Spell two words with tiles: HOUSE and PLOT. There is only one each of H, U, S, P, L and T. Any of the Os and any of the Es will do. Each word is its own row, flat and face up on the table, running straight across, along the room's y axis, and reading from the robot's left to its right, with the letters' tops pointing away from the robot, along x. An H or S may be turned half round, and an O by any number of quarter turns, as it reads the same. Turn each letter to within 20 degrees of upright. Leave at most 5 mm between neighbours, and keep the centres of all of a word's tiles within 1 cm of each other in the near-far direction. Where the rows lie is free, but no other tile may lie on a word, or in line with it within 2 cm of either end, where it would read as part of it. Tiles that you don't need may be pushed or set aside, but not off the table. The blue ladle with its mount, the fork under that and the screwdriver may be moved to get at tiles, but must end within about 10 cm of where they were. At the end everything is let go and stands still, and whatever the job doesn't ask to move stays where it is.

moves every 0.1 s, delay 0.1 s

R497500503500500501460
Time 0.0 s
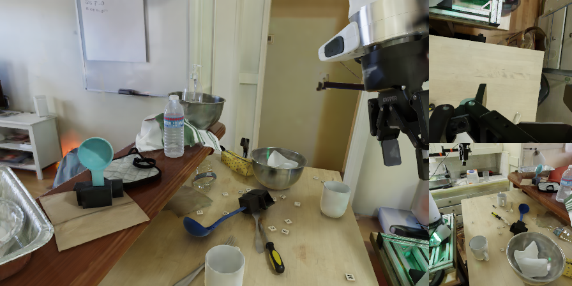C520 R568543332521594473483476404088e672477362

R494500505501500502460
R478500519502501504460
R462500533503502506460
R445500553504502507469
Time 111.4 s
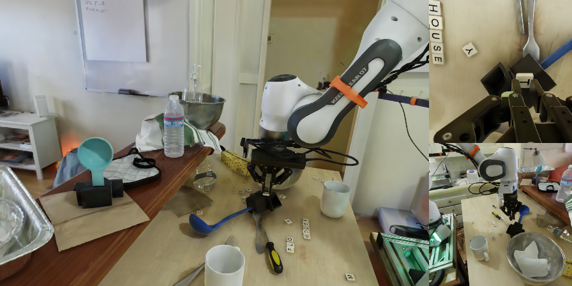C520 R545608435502599516401499515017e625474376

R502497495
R502497495
R501497495
R501497496
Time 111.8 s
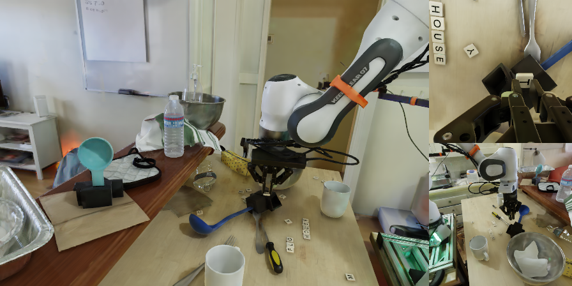C520 R545608434502599515401500515017e626473376

R501498498
hold
hold
hold
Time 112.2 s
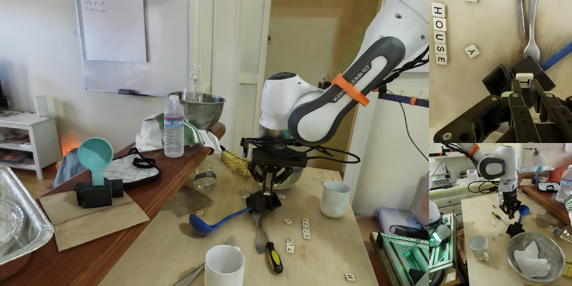C520 R545607433503599515401500514017e627473375

R501502500
R501502500
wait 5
R500503499499500500490
R501506498
R509516489496502501490
R517525481494504501490
R527536469492507503490
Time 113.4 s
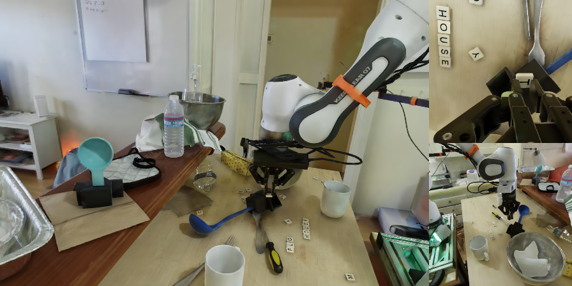C520 R547609432504599514401502515017e627473375

R533544462490509504490
R534543462490509504490
R532540465491508504490
R521527477494506504490
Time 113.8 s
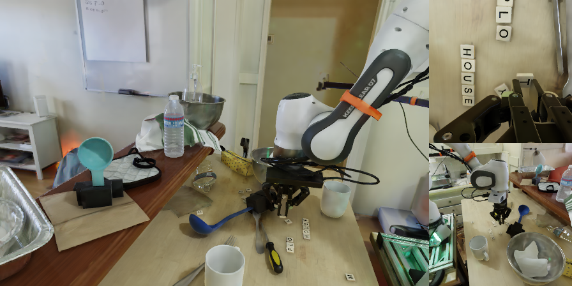C520 R557621421503600504402503521017e626473375

R512518487497505503490
R503509495499503503490
R498504500499503503490
R496502501499502502490
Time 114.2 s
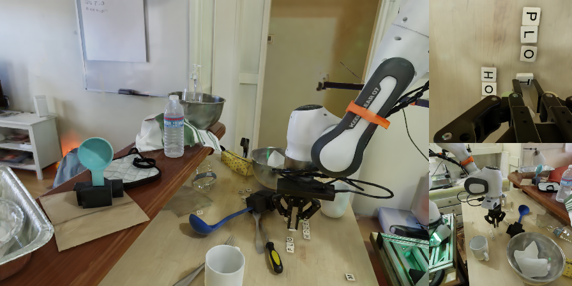C520 R563626416502600500403502525017e626473376

R496502502
R496502502
R496502502
R496502502
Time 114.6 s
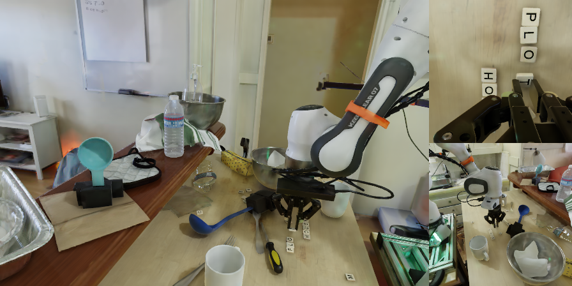C520 R563626416502600499403502525017e626473376

R496502501
R497501501
R497501501
R498500501
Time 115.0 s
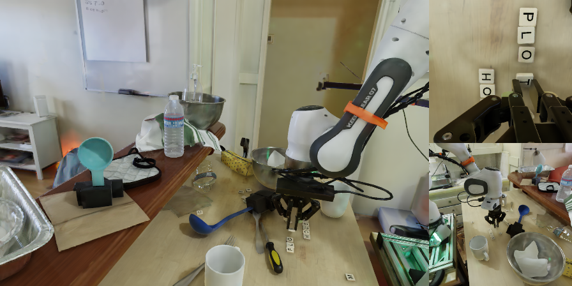C520 R562627416501600499403501526017e626474376

R498500501
hold
hold
hold
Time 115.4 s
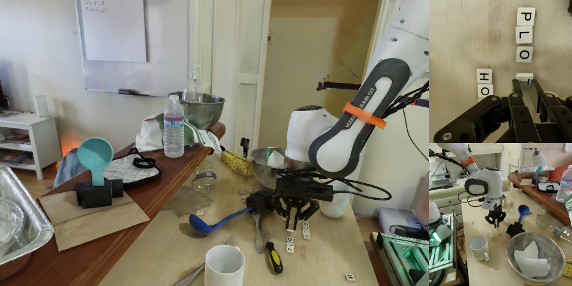C520 R562627416501600499403501526017e625474376

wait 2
R501503499
R501506499501500500490
R501507499
R500508499
R501506499
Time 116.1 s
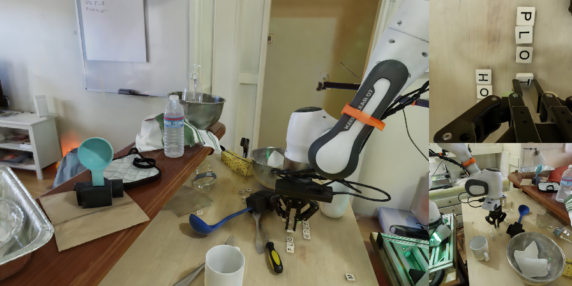C520 R562627416501600500403501526017e624474376

R500504498
R500502497
R499501496
R499500496
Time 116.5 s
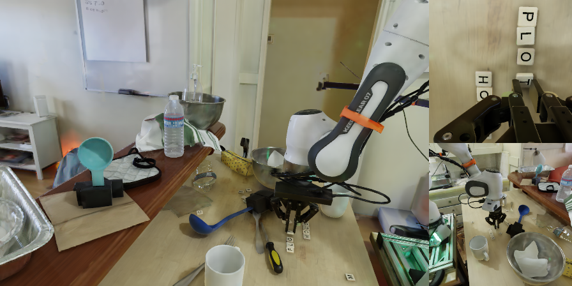C520 R562629416501600500403501526017e623474377

R499500496
R500500497
R500500497
R500500498
R500500498
R501500498
R501500497
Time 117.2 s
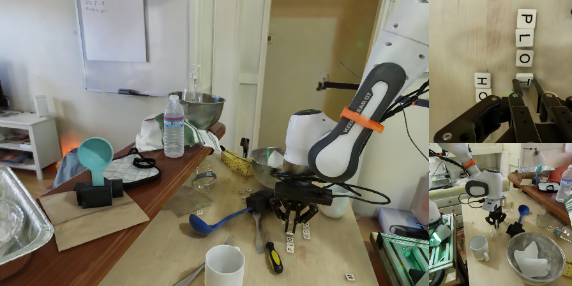C520 R561629416501600500403501525017e622474377

R501500497
R501500498
hold
hold
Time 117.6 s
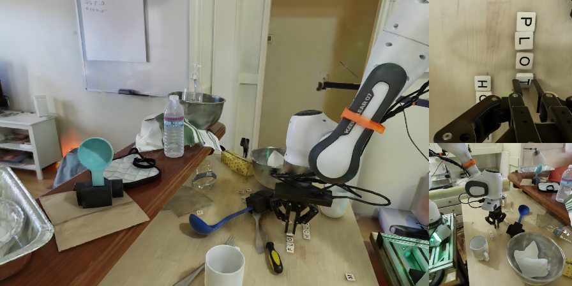C520 R561629415501600500404501526017e622474377

hold
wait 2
R501499501500500500518
R501499501500500500518
R501499501500500500518
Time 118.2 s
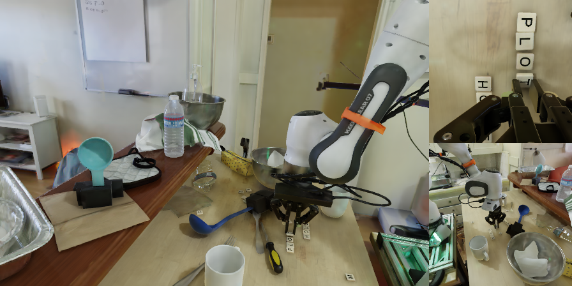C520 R561629415501600500403501526021e622474377

R501499501500500500509
hold
hold
hold
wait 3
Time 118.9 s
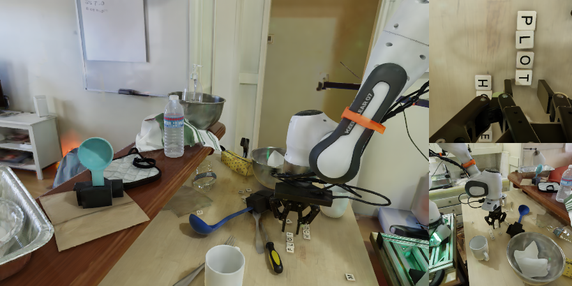C520 R561629415501600500404500526035e623474377

hold
R501495500500497500500
R501490501500495500500
R501470505500484500500
R502453508499473500500
R503444511499465500500
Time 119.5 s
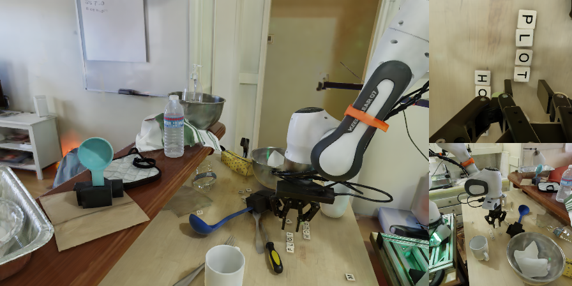C520 R561626416500600501402500519035e626474375

R502442513499461500500
R502457511499469500500
R502474507499477499500
R501489504498486499500
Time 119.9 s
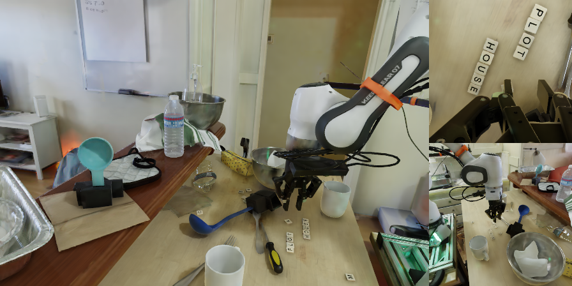C520 R561612419499600501401499489035e639471371

R501498502498492498500
R500501501498495498500
R499501501498497498500
R499501501498497498500
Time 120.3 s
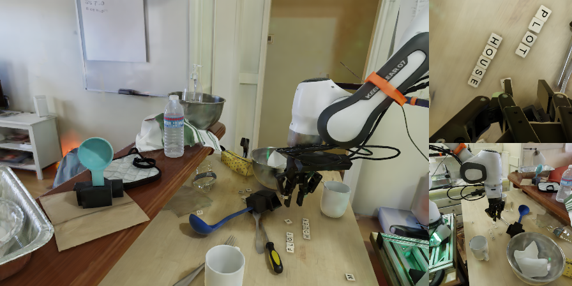C520 R562609419499600501402499479035e642471370

R498501502
R497501501
R496501500
R497502499
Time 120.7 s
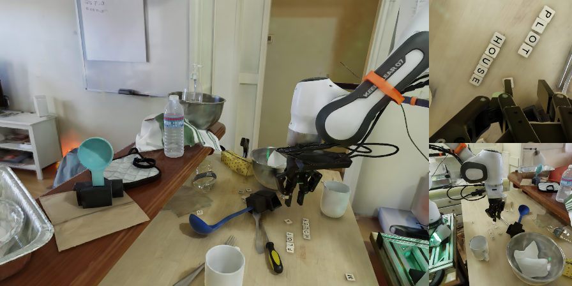C520 R563609420500600501403500477035e641471370

R498501499
hold
hold
hold
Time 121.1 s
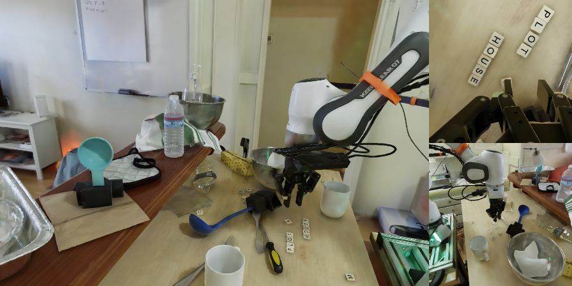C520 R562610420501600500403501476035e640471371

hold
hold
hold
hold
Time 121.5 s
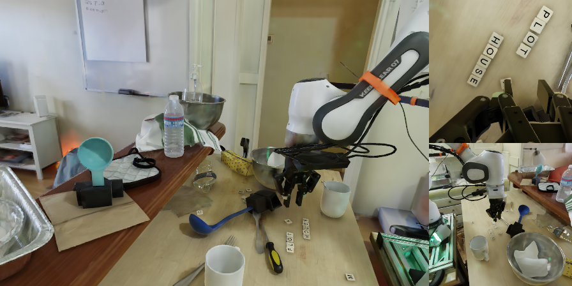C520 R562610420501600500403500477035e640471371

hold
hold
hold
hold
